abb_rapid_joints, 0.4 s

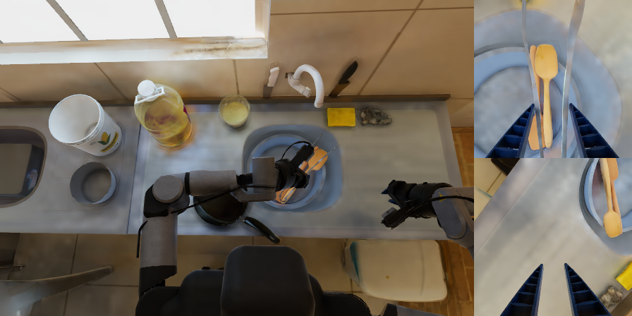R joints -92 -120 92 -107 64 -67 -40, 308 -437 110, 18 17 -97, 70 67 24, 30. L joints -88 26 -73 -91 -117 -53 -141, 403 -175 43, 31 -52 -80, -68 -71 20, 48. Camera 150 -15 1054, 29 7 -95, 2 -100 -7
T_ROB_R: MoveAbsJ [-91.8,-120.0,92.5,-106.6,63.9,-66.9,-39.8], vmax, fine, tool0;
T_ROB_R: g_MoveTo 29.8;
T_ROB_L: MoveAbsJ [-88.0,25.7,-72.7,-91.4,-116.5,-53.5,-141.2], vmax, fine, tool0;
T_ROB_L: g_MoveTo 48.4;

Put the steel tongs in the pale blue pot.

T_ROB_R: g_MoveTo 30.0;
T_ROB_L: MoveAbsJ [-85.2,23.5,-74.2,-88.0,-118.6,-51.0,-140.1], vmax, fine, tool0;
T_ROB_L: g_MoveTo 3.9;
